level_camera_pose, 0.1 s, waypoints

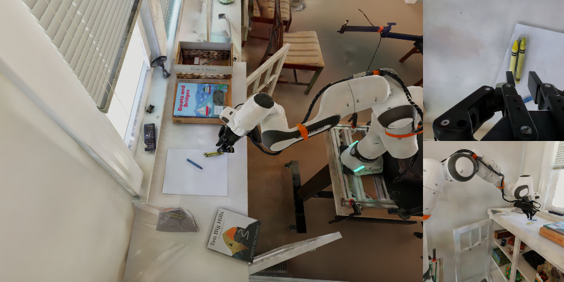R 41 962 464, -41 91 -7, 19 0 -98, 22. Camera 1024, 0 89 46, 100 -1 0
R510740366459591493519500402022

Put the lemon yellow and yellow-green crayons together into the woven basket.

R509742366459591493520502402043
